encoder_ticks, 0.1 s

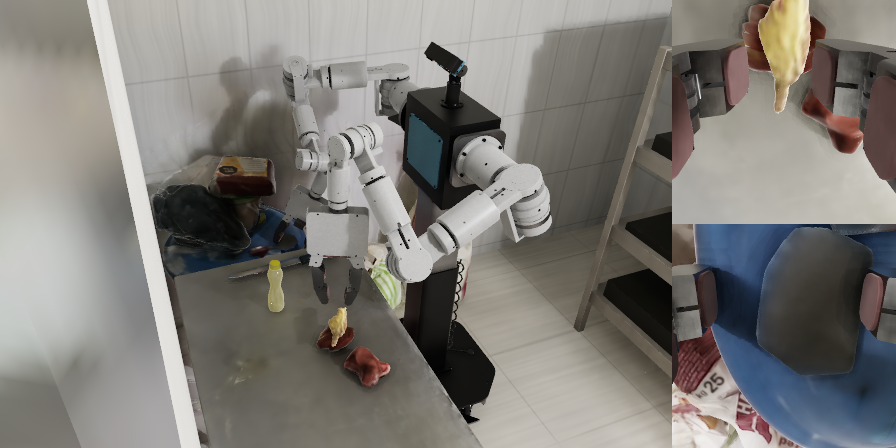R joints -3 76 -26 -96 65 79 41, 442 -350 -160, 29 -26 -92, 69 -61 39, 101. L joints -156 -83 127 -99 -61 140 47, 498 340 160, 3 2 -100, -91 42 -1, 53. Camera 909 1477 1232, -28 -78 -56, -94 34 0
2010,2916,1754,951,2789,2944,2514,101,274,1101,3487,918,1352,3644,2585,53

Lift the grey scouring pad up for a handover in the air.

2003,2944,1739,929,2759,2960,2554,101,274,1101,3487,918,1352,3644,2585,53
